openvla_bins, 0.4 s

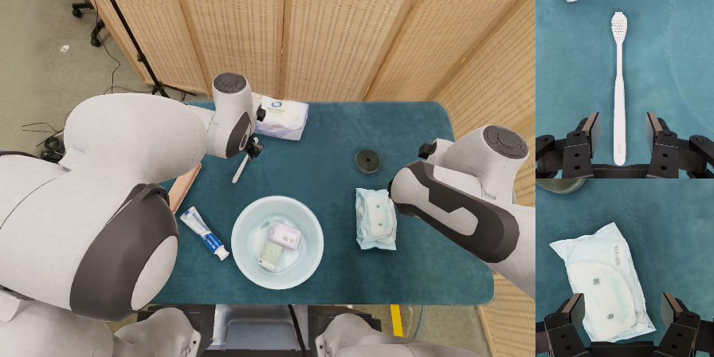R 375 56 736, -1 35 94, 94 33 -12, 65. L -76 -83 872, 1 36 93, 91 38 -15, 40. Camera 858, 0 -37 -93

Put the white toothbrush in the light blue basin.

128 128 128 128 127 128 194 128 128 128 128 128 128 119
